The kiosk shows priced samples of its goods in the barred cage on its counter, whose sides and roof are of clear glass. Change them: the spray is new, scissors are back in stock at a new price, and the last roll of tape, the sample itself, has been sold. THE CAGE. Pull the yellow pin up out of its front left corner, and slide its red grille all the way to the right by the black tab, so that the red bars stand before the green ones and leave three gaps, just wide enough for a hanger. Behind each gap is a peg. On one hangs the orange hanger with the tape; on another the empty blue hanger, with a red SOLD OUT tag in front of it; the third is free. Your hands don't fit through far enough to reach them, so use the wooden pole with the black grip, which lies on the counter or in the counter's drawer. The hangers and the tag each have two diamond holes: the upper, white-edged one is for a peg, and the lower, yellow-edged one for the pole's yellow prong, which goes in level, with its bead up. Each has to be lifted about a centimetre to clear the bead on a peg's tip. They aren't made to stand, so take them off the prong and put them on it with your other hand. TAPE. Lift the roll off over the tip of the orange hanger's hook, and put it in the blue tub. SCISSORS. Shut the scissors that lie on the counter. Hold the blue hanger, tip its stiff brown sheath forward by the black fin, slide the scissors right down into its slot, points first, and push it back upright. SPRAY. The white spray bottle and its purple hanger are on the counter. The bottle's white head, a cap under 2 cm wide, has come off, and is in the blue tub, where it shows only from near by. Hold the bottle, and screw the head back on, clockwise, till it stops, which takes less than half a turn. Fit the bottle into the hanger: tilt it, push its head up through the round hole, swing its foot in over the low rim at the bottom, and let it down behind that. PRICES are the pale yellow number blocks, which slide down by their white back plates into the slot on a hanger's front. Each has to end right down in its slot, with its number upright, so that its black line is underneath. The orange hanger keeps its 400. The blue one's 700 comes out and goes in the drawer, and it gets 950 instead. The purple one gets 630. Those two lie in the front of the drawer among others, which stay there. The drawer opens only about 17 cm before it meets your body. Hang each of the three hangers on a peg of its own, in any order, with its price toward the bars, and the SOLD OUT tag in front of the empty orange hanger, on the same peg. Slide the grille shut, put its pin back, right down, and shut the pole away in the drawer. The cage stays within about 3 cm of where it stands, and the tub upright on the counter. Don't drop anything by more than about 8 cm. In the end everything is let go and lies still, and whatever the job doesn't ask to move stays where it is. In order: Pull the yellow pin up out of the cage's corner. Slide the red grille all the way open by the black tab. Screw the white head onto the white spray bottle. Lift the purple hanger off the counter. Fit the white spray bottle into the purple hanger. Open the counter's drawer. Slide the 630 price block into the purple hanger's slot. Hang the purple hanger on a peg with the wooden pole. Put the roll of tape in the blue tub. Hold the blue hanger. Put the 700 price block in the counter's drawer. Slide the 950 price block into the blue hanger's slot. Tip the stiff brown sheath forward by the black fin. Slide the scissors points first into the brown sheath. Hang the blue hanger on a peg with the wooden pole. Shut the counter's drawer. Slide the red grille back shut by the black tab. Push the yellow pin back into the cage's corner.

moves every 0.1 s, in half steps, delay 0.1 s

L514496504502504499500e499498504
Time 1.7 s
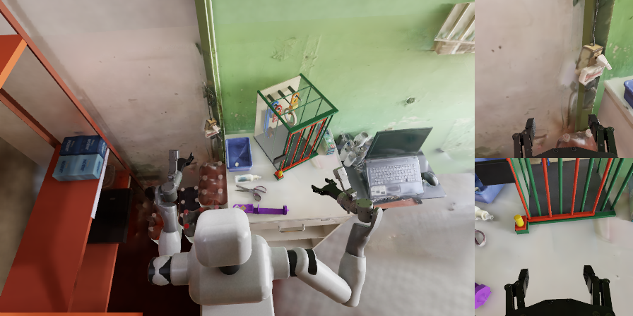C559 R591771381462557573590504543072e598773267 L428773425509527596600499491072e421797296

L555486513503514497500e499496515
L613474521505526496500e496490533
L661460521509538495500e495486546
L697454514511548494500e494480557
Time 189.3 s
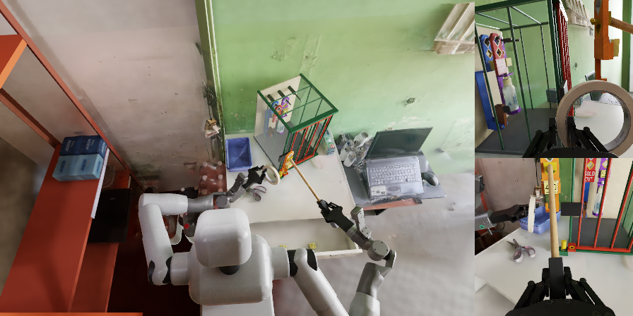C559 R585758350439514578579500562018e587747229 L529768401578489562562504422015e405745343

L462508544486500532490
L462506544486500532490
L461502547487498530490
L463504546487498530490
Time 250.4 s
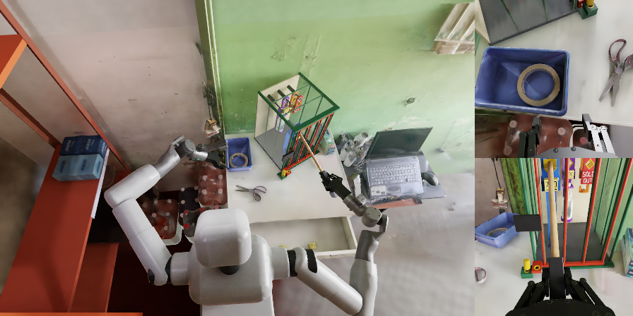C559 R595760386448516584585499552018e603762256 L480779414563575520524506403057e395709337

R518504473 L494500489499504498500
R519504475 L496500489
R519504475 L494500489501502497500
R520504472 L494500489501504496500
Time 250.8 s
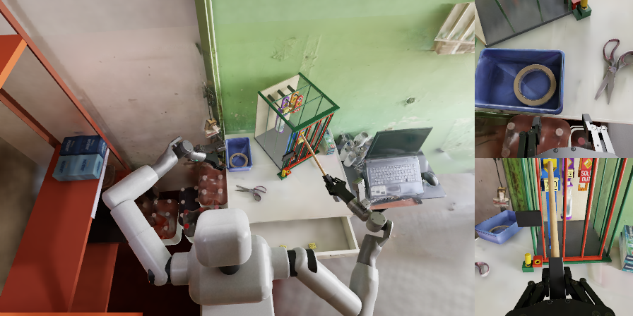C559 R598760381448516584585499552018e601762253 L480779412565574519522505403057e393710336

R519504475 L495500491
R519504475 L495502491499504498500
R518504473 L496502489
R520504472 L494502489499502498500
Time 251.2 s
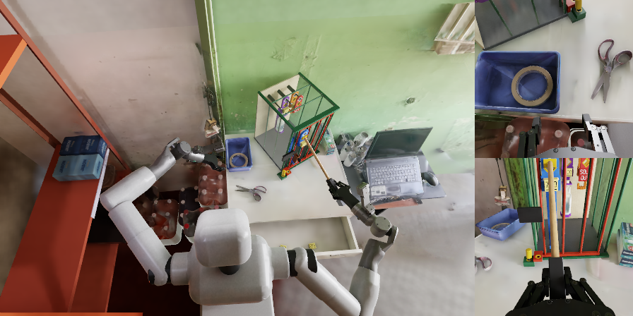C559 R601760376448516584585499553018e599762250 L479778410567572517520505402057e391710334

R521504474 L496500489499504496500
R519504475 L494500489
R518504473e499478479 L494502489499502498500
R518504473e501474477 L494502489499504498500
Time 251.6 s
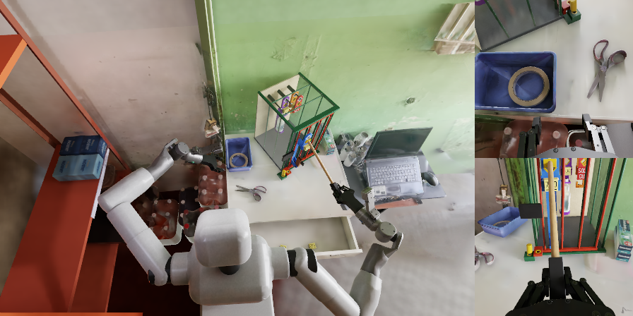C559 R604760371448516584585499552018e598761248 L478777408569571516518505402057e389711333

R518508473 L494500489499504496500
R516504473 L494500489
R516502471 L494502489497504499500
R516500471500498500490e500472481 L497502486499504498500
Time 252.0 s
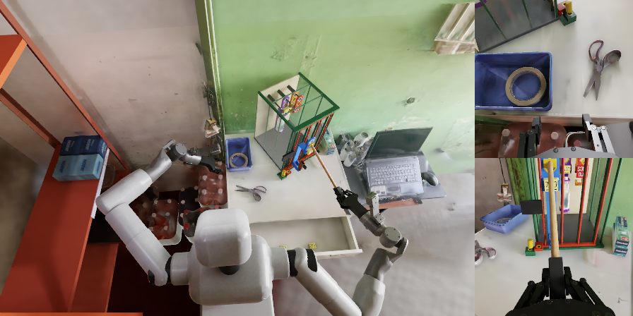C559 R607760365448517584585499552018e598757244 L477777406571570513515504401057e388711332

R516500471e504466482 L495500491499502498500
R513504470 L494500489499504496500
R513502470498498501490 L494500489
R515500470 L492502490499502498500
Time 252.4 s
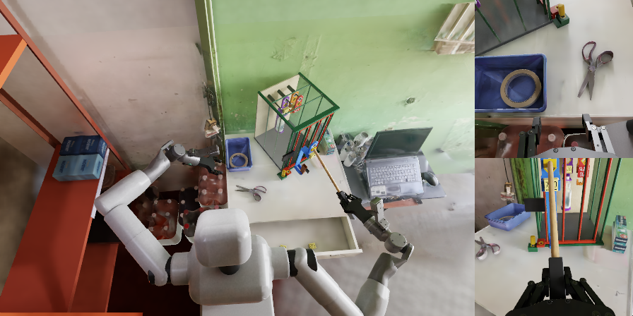C559 R609760360447516583584498554018e597753241 L476776404572568512513503401057e387711331

R513502477e504468486 L497502491
R498496482498496501490e508458487 L497502491499504496500
R485498482496490499490 L494500487499506496500
R479492482498488501490 L492502488
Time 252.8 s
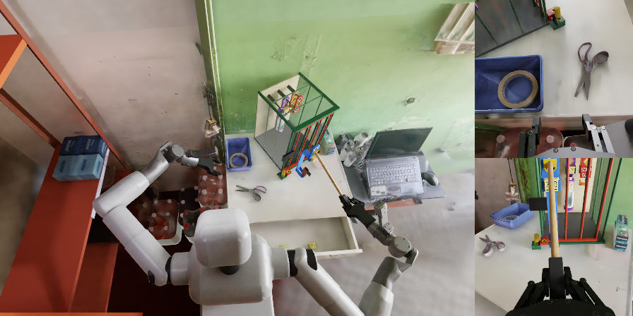C559 R610759356445516582583499556018e598749239 L476776402574567510511503401057e385712330

R479490482498488501490 L492500490499502498500
R479488482498488501490e509468495 L496500487499504496500
R480488484500488500490e509464495 L494500487499504496500
R482496485497490499490 L494502489
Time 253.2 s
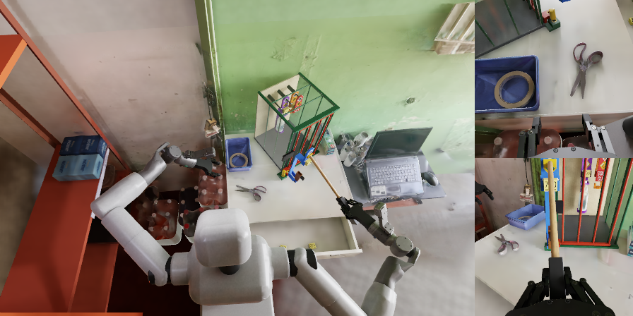C559 R605756352438515577578499563018e599746239 L474775400576565508509502400057e384712328

R480498492497492499490 L496502489499504498500
R473496496498490501490 L496502487499504496500
R470496498498490501490 L494502487499504496500
R470496500498490501490 L494502487
